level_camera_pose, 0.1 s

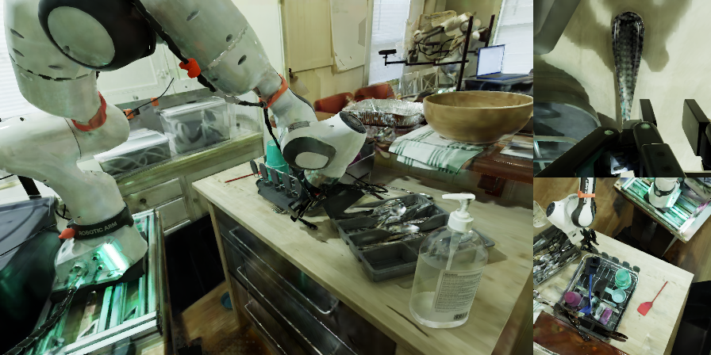R 47 447 656, -34 88 33, -73 -3 -68, 23. Camera 490, -4 43 90, 99 10 0
R512612414466588533427497432023

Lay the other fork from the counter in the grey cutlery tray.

R518612415469588536428503431022
